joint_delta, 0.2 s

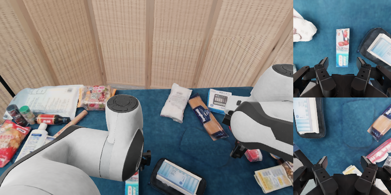R joints 10 -34 -14 -164 -11 130 -102, 329 -271 202, 0 -1 -100, 88 -48 0, 76. L joints 1 -34 -39 -169 -31 135 -58, 264 92 147, -2 0 -100, 8 -100 0, 66. Camera -4 36 784, 68 1 -73, 3 -100 1

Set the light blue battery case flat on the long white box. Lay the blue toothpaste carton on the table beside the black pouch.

R500500500500500500500501 L492478503492493493505501
